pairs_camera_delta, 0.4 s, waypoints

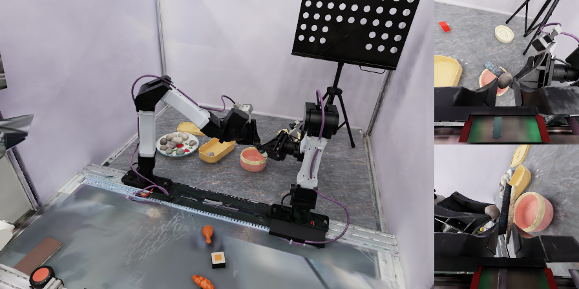R 192 20 1238, -80 -20 57, 37 59 72, 32. L 156 -22 1230, 62 -10 78, 78 4 -62, 35. Camera 817, 0 -83 -56

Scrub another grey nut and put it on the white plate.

R: position x=-3 y=+4 z=-4 rotation rx=-0.7 ry=-1.8 rz=-0.3 grip=-32 | L: position x=-23 y=-29 z=+50 rotation rx=-0.2 ry=-7.4 rz=-2.7 grip=-35
